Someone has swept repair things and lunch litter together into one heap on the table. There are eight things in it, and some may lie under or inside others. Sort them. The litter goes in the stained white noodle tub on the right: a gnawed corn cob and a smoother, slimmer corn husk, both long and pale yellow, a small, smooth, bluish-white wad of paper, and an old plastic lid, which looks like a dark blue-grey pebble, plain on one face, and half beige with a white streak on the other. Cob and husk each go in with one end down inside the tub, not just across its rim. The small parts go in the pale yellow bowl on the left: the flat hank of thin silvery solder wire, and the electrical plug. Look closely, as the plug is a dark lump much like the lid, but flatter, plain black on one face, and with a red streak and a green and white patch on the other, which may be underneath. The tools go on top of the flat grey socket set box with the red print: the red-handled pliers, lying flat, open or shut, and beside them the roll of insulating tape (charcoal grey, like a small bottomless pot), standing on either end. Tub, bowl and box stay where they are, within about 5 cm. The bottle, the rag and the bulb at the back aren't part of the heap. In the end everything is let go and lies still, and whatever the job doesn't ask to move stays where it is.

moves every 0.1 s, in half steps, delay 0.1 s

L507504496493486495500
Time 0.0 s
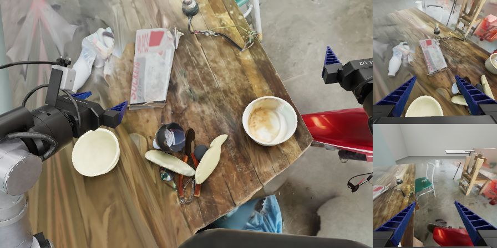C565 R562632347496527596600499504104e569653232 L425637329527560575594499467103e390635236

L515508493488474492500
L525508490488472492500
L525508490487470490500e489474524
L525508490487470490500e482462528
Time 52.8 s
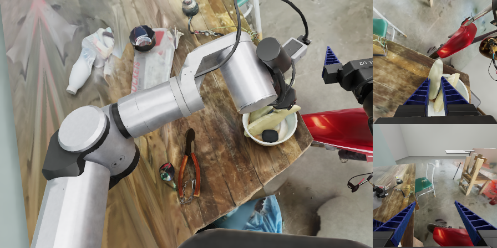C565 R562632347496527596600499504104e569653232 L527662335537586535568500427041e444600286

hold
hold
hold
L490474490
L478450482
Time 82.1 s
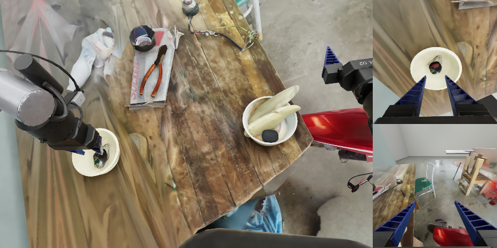C565 R562632347496527596600499504104e569653232 L405659303499600500600501498051e380580249

L500426503
L500456503
L500486503
L502500499
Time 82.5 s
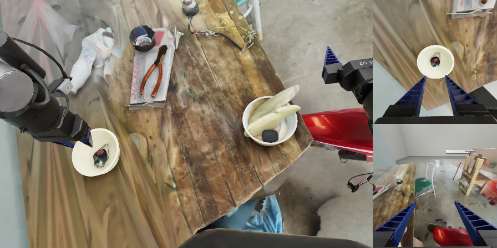C565 R562632347496527596600499504104e569653232 L405649303499600501600501497051e380577248

hold
hold
hold
hold
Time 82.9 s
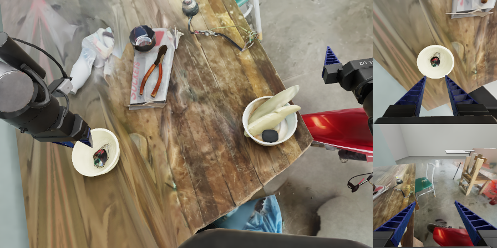C565 R562632347496527596600499504104e569653232 L405649303499600501600501497051e380577248

hold
hold
hold
hold
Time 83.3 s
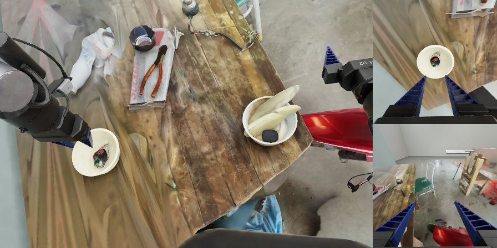C565 R562632347496527596600499504104e569653232 L405649303499600501600501497051e380577248

hold
hold
hold
hold
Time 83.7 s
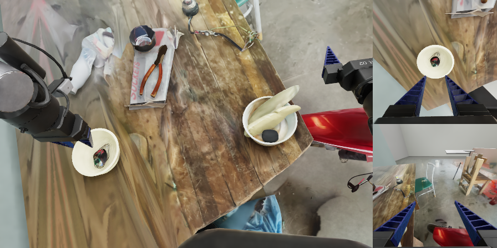C565 R562632347496527596600499504104e569653232 L405649303500600501600501497051e380577248

done
